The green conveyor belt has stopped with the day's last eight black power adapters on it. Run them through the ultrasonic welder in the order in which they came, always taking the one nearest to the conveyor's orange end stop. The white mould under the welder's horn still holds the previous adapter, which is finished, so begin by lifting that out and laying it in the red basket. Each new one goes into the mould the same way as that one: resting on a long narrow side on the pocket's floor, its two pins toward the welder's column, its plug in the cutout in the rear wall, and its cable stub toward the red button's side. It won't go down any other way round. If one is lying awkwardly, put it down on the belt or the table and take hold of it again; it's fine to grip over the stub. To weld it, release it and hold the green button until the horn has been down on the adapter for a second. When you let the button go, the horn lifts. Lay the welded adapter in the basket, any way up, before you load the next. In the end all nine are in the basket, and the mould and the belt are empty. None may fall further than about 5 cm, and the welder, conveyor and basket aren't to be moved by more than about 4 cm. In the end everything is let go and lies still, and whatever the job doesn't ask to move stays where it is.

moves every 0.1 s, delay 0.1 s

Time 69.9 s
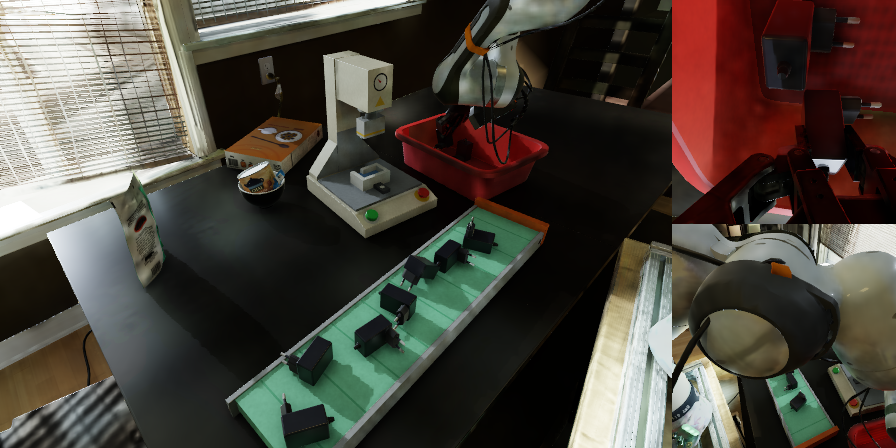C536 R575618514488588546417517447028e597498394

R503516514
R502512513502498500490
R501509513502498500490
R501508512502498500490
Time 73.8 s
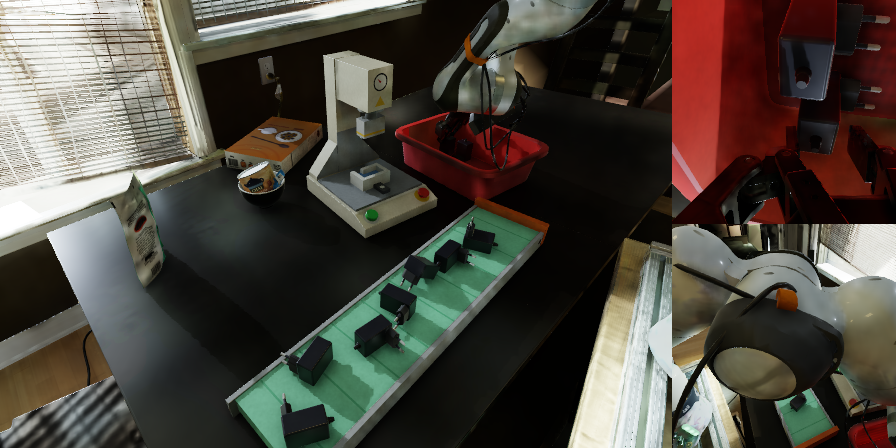C536 R575621518487587548418518446041e598501395

R506473482499502501500
R513467465496509504528
R520463451494516508528
R524464435491526512525
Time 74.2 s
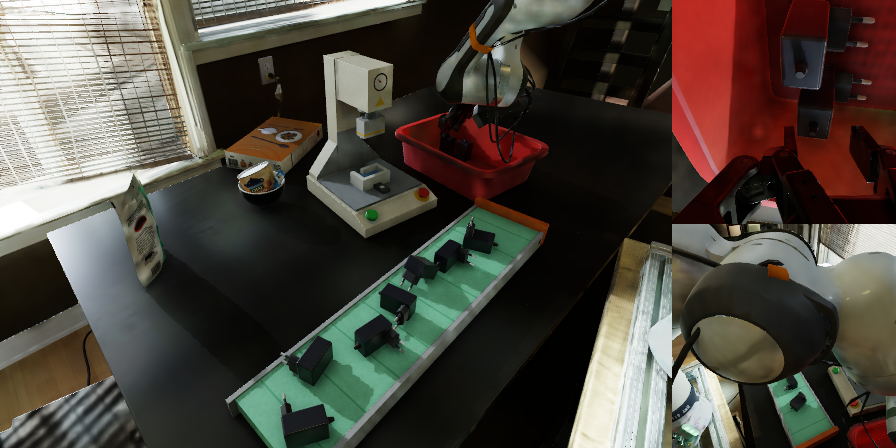C536 R578614512488587547415515449053e599493391

R525465424488532515516
R520467418487535516508
R514468415486537517500
R506471415485538518500
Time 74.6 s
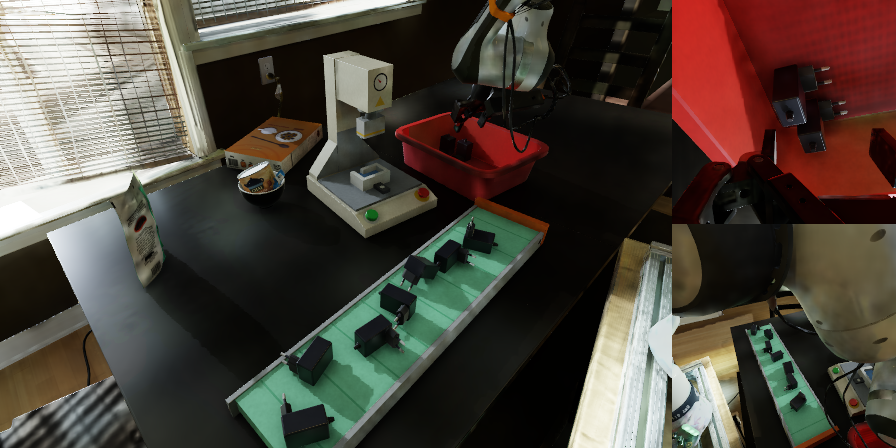C536 R586604490490591540401496484069e600474379

R500473416485539518500
R495476419485539519500
R492479421485539519500
R489483423485539519500
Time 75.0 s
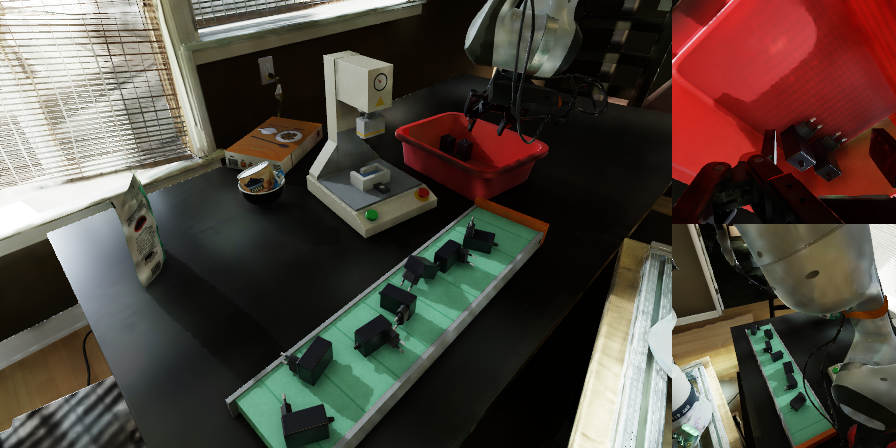C536 R586599470488594532404481519069e600463367

R488485426485539519500
R487488428486540519500
R486491430486540519500
R485494431486539519500
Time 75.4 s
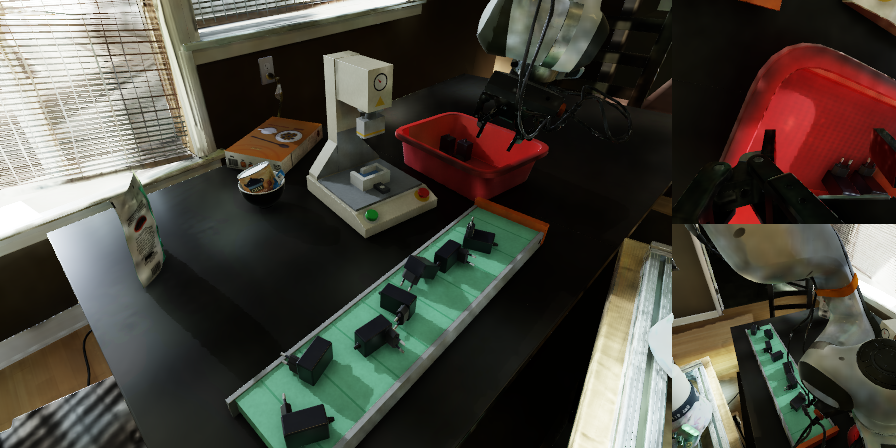C536 R584597445482596522427471562069e602454353

R485496433487539519500
R483499436487539519500
R482501439487539519500
R480504443488538518500
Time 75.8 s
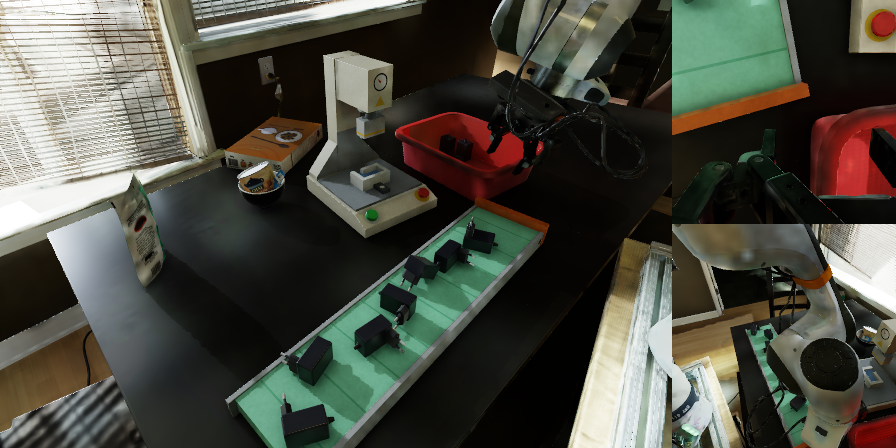C536 R581600423473595518462473589069e604451345

R480505447488538518500
R478508452488537518500
R477510456488537518500
R476512463489536517500
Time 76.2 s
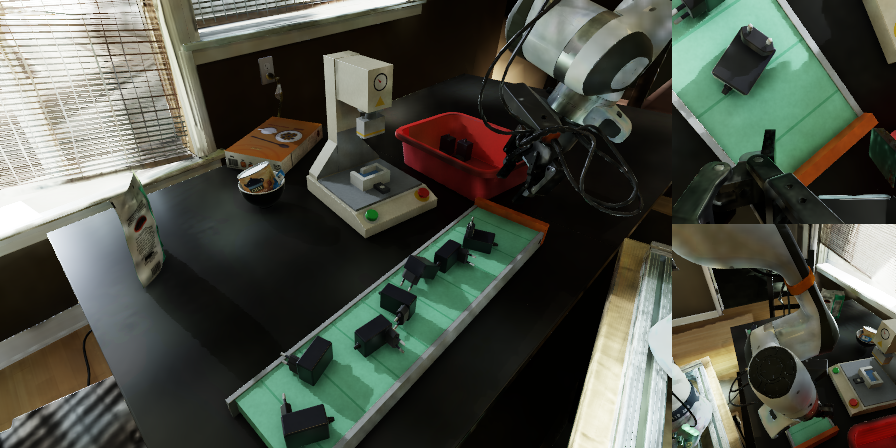C536 R578604407465592516498482598069e604449341

R475513468490535516500
R476513477492530514500
R477513484493525512500
R481511493495518509500
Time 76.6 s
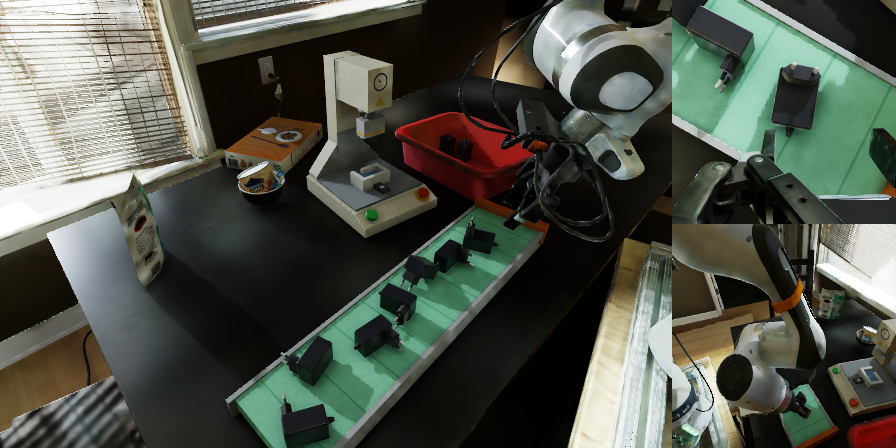C536 R573609395458589519533495594069e603450340

R485510499497513506500
R487507505499507504500
R489504508500504502500
R490502510
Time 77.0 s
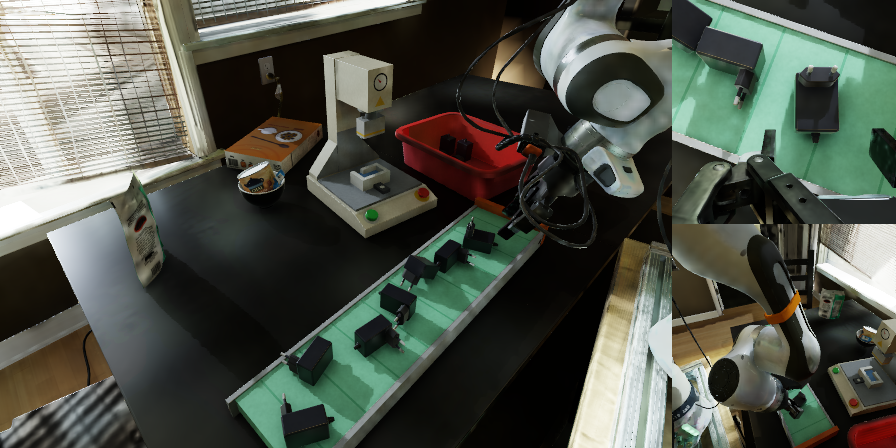C536 R572611392456588520542500591069e602450342

R490501511
R490501511
R490501511
R491501510
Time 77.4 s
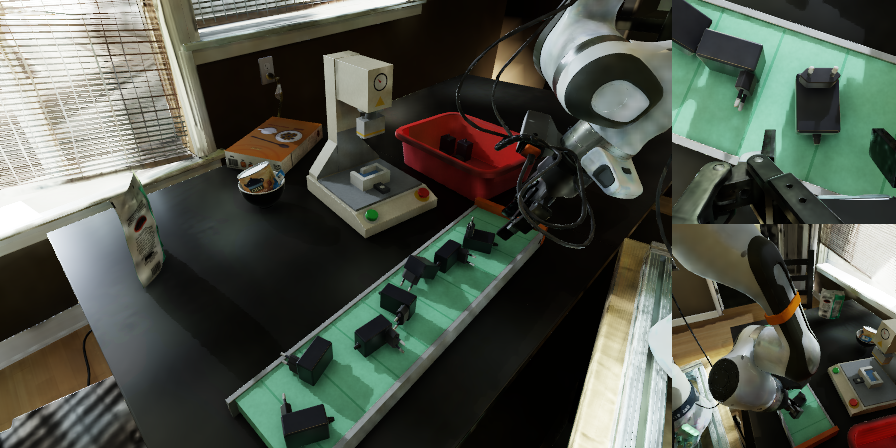C536 R571611393455587521543500590069e601450343

R494502508
R497502505
R500502502
hold
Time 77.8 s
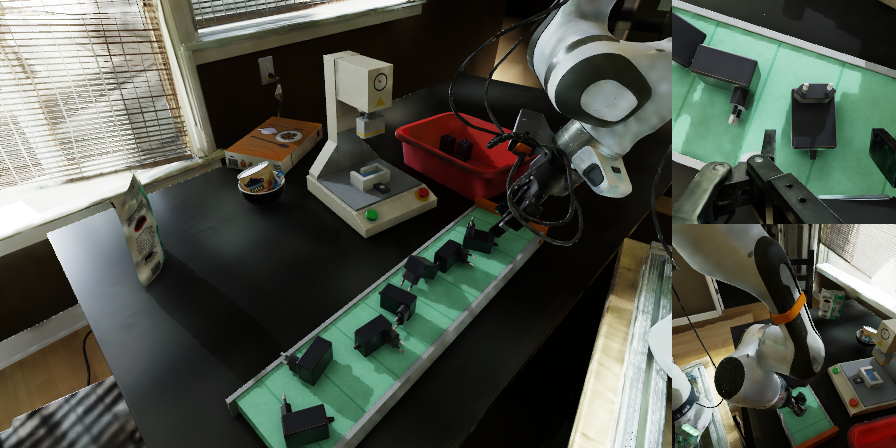C536 R569611395455587521543500590069e601451344

hold
hold
R501498500
R501498500
R501498500
R501498500
R501498500
R501498500
R501498500
R501498500
R501498500
R501498500
R501498500
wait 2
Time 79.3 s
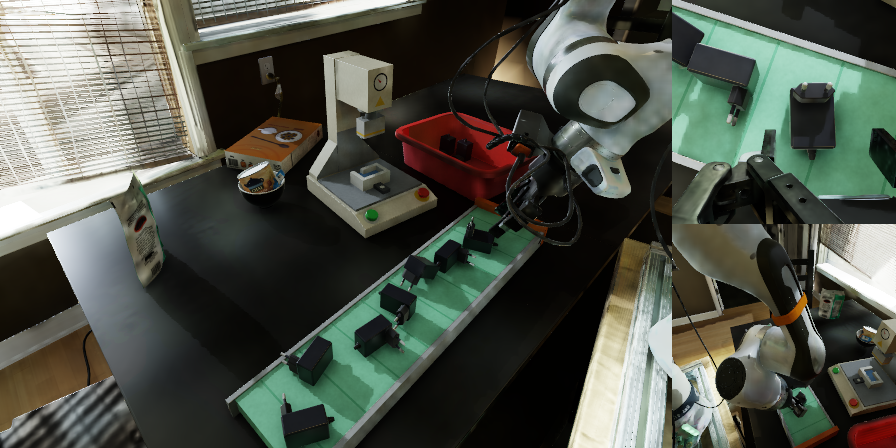C536 R569611395455587522543500590069e601451344

hold
hold
hold
hold
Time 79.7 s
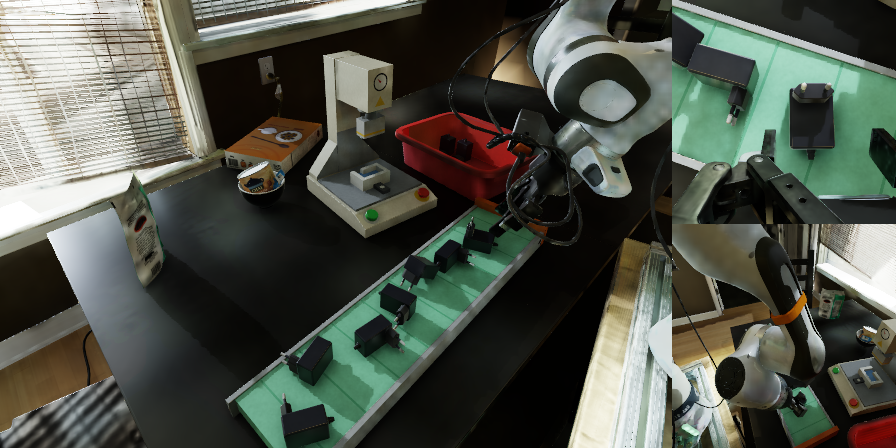C536 R569611395456587522543500590069e601451344

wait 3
R499503501
R497506501
R493513503
R489521504
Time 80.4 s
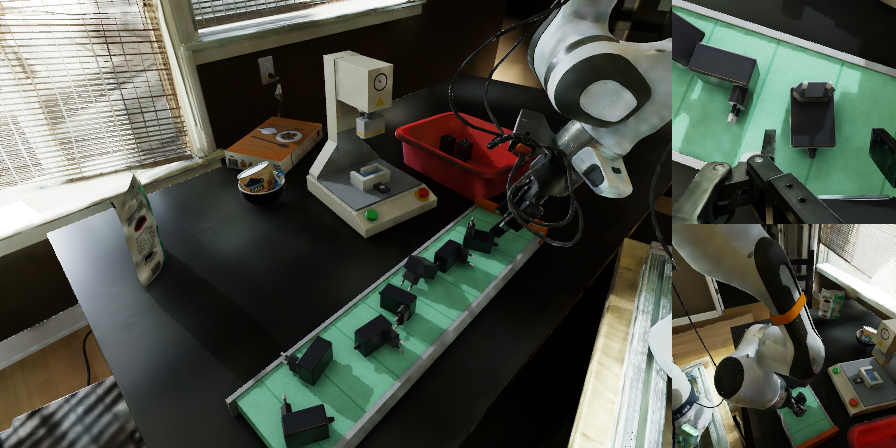C536 R569611395456587522544499590069e600451344

R486528506
R483534507
R484533507
R486530506
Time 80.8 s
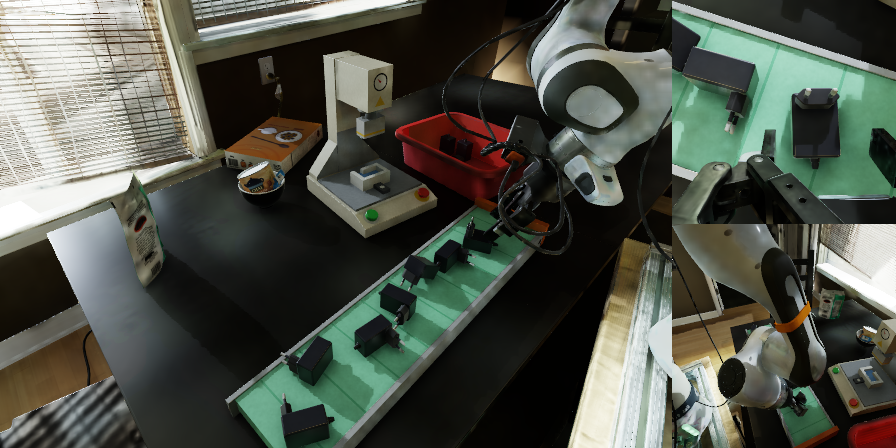C536 R566616396455586523544499590069e597454349

R489523504
R492517504
R493513503
R494510503
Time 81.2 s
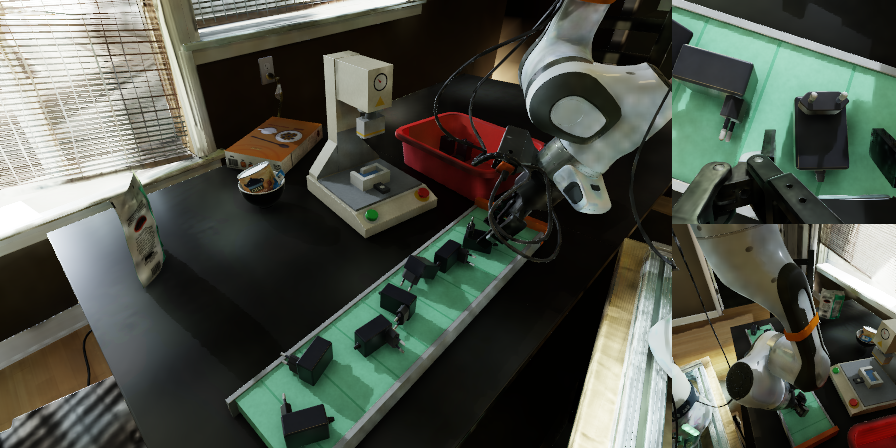C536 R565619396456587522544499590069e595456353

R494509502
R495509502
R496509501500500501460
R498508501500500500460
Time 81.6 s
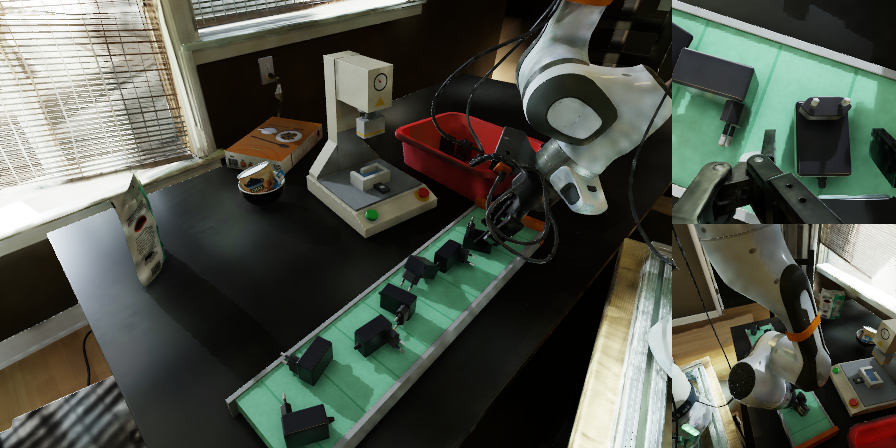C536 R564620397455587522544500590061e594457354

R500506501500500500460
R501502501500500500460
R500499501500500500460
R501496500500500500461
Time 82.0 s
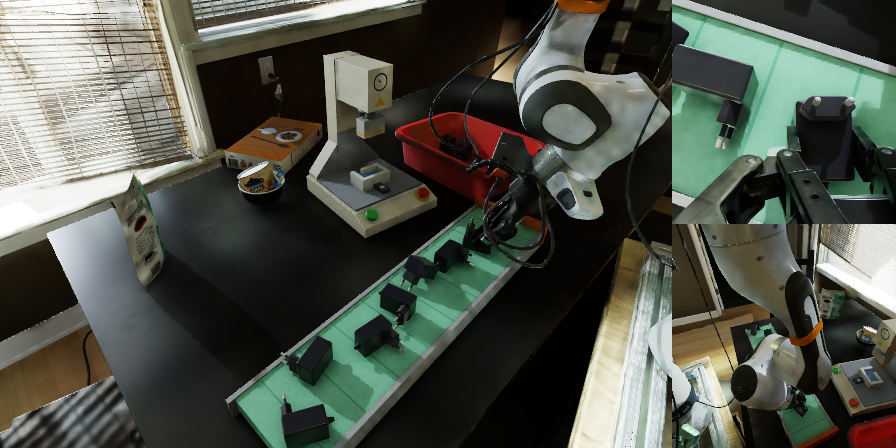C536 R564622397455587522543500590039e593458356

R501493500500500500461
R501491500500500500461
R500484500500499501490
R499478501
R495469504500493505490
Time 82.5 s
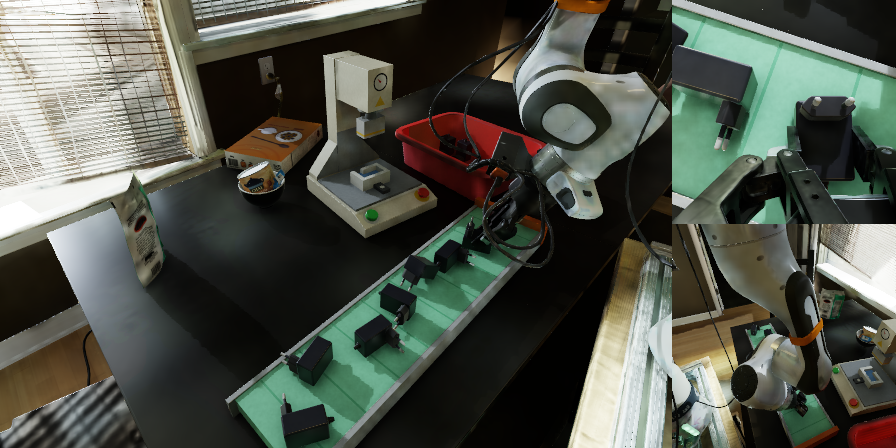C536 R564621397455587522543500590039e593457355

R492462508499489509490
R487456508497483513490
R485454506496479516490
R484455500492475514490
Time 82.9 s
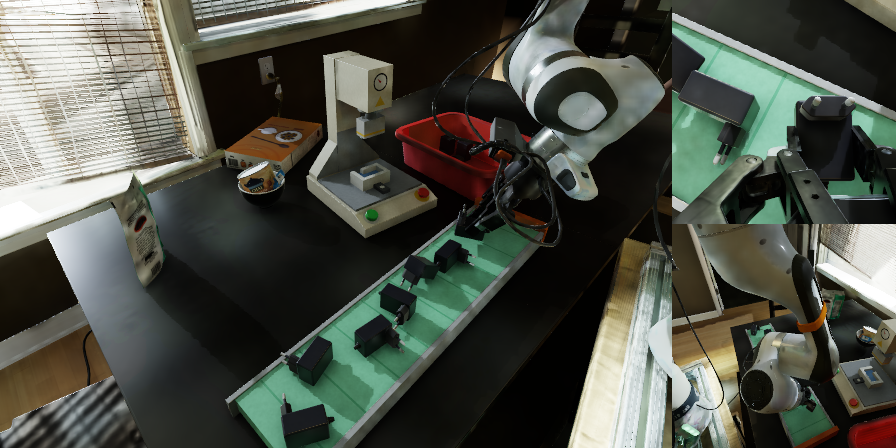C536 R558612401442581508522506597039e598455352

R483457494489472512490
R479459489486469507490
R476462486484467502490
R474466484484466495490
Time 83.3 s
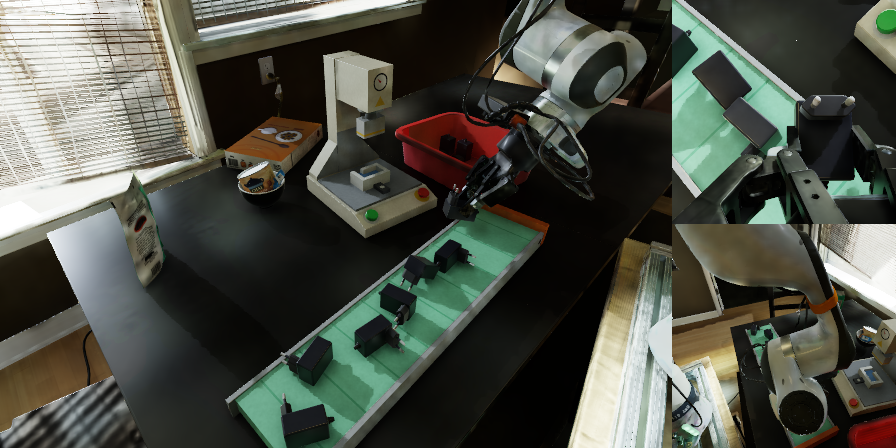C536 R551603400436575482491516598039e601453351

R473471483484465489490
R472478482486465481490
R471485482488465476490
R470493485492466470490
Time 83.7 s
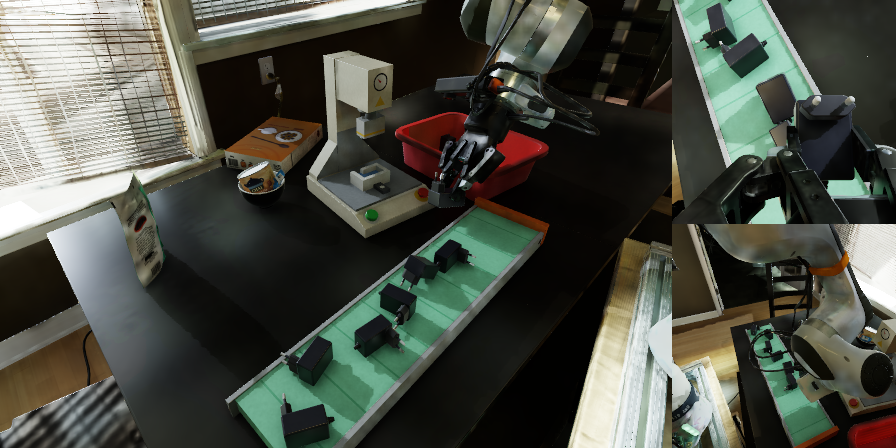C536 R542594395458576451458532585039e597455352

R471498489496468466490
R472503495503471462490
R473507500509474461490
R471510506515477461490
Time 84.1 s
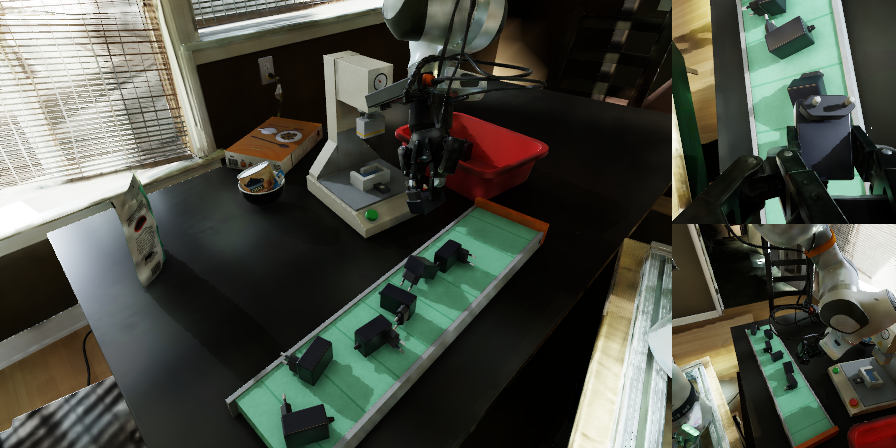C536 R531594389508584446445549568039e583461354

R469512510520479462490
R466516515526481464490
R463519518530483466490
R459522522535485469490
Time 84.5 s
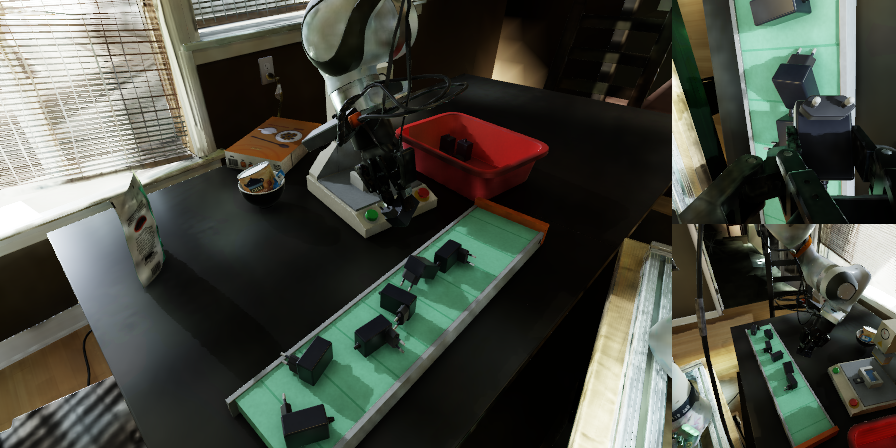C536 R521599389543585469446552567039e569469353

R456524525538487472490
R451526530541488477490
R447528532543489480490
R443529534544490485490
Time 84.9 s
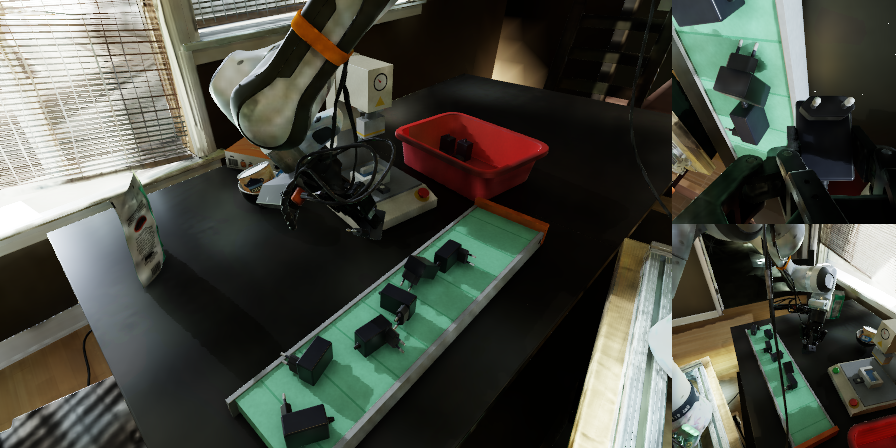C536 R505610393566574513446535576039e549488345

R440530534544490488490
R443529533541491492490
R446527532537492495490
R458523528529495497490
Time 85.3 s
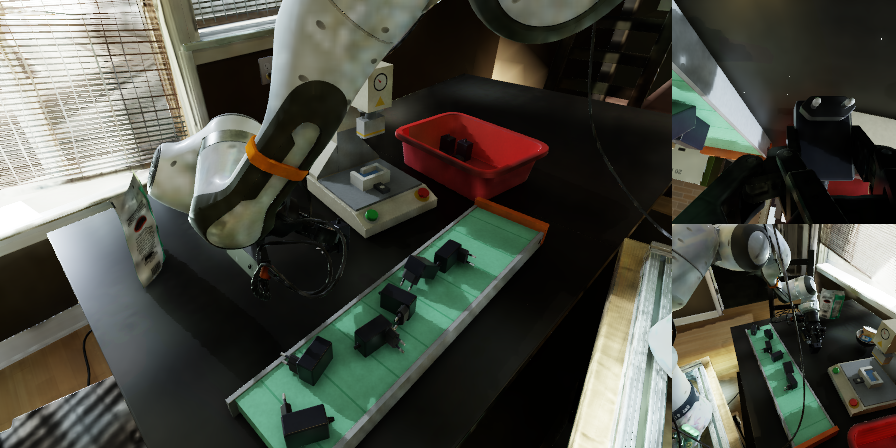C536 R492619397569560542440515578039e537507337

R468519525522497499490
R479513522515499500490
R487508519510501501490
R492501516507501501490
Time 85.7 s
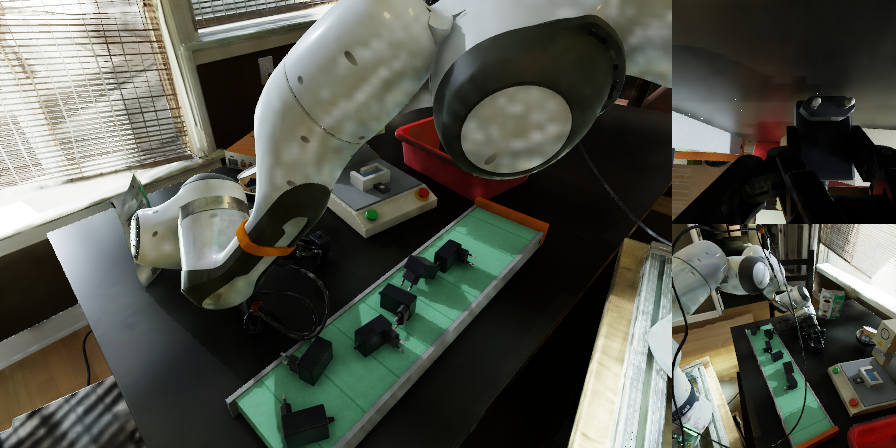C536 R485627401568551553437504577039e533525333

R494498513506501502490
R495498511504501502490
R497498510504501502490
R497498510504501502490
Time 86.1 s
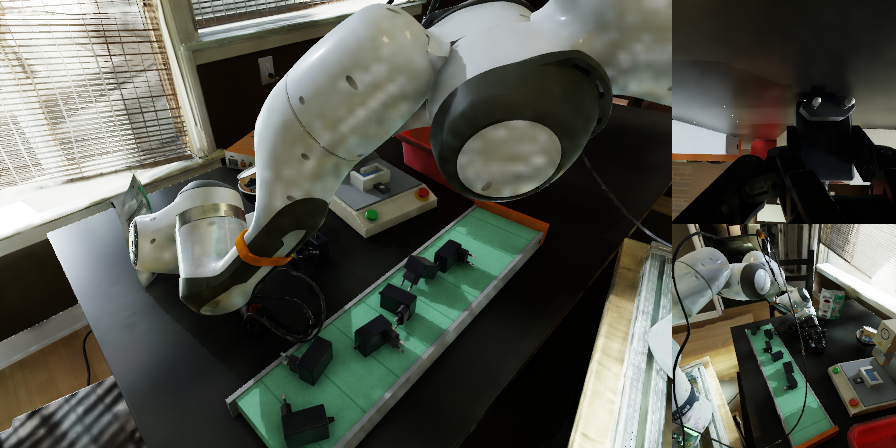C536 R484627401568550553437503577039e533528333

R498497510503501502490
R498497510503501502490
R499497510503501502490
R499497509503501501490
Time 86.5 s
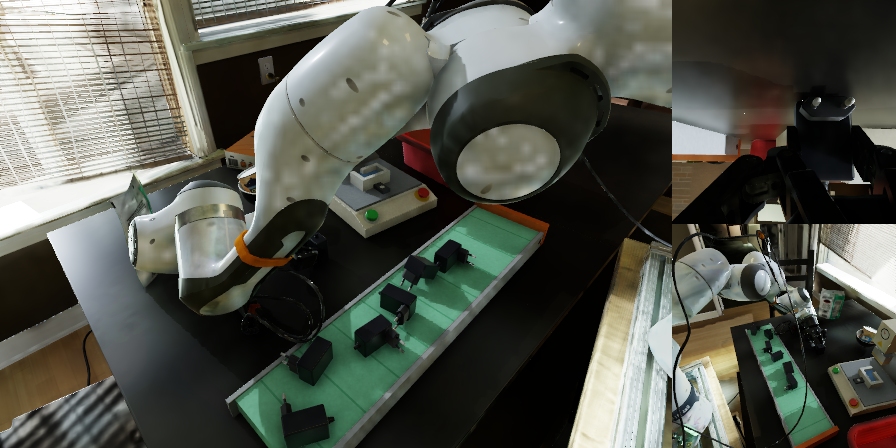C536 R484627403568550554437501578039e533529334

R499498507
R499499503
hold
R501498497
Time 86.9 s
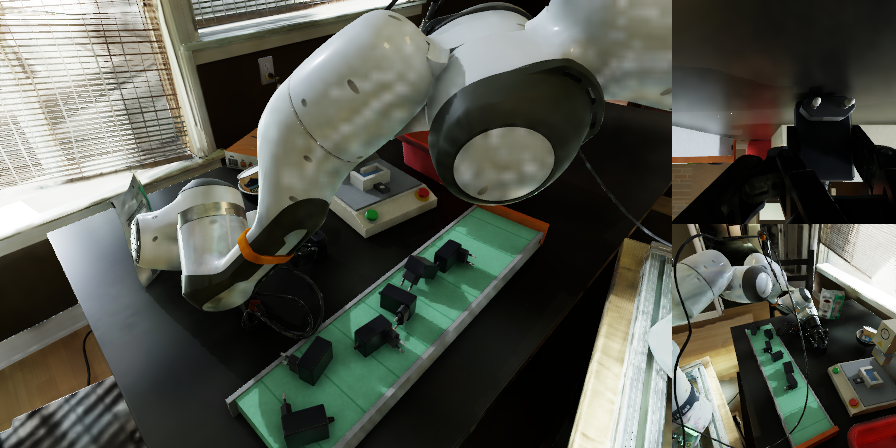C536 R484627404568550554437500578039e533530335

R501498497
R501498498
R501499499
hold
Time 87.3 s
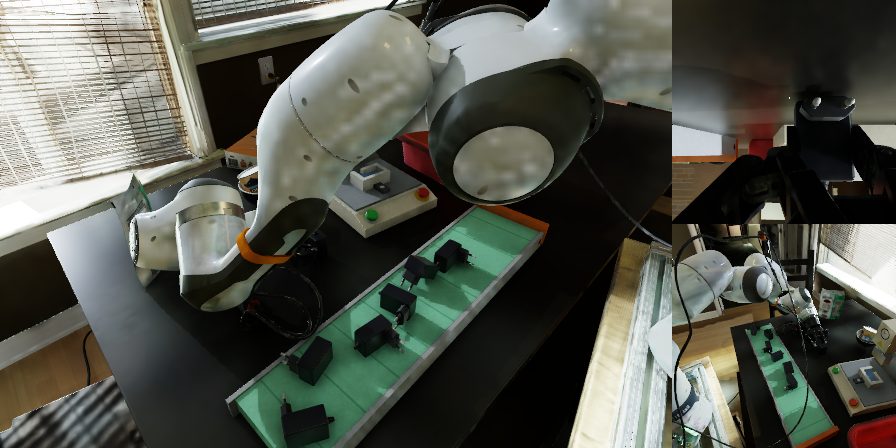C536 R484627404568550554438500578039e533530335

hold
R501497499500500500520
R500495498500500500520
R500495498500500500520
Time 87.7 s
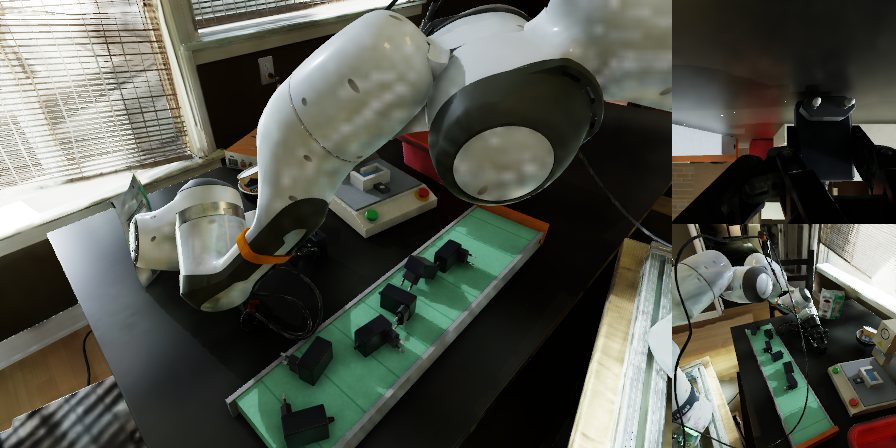C536 R484627404568550554438500578046e533530335

R500495498500500500512
R497493495
R493491493
R485485485
